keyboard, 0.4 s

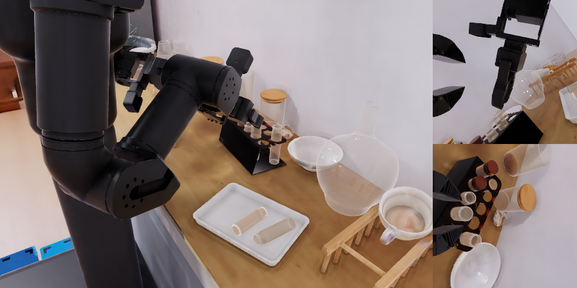R 92 436 818, 43 64 64, 83 1 -56, 37. L -37 342 867, 94 3 -35, 18 82 54, 37. Camera 580, 0 53 85, 100 0 0

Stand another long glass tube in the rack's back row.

R> d5 f5 w6 L> a6 r4 w8 z13
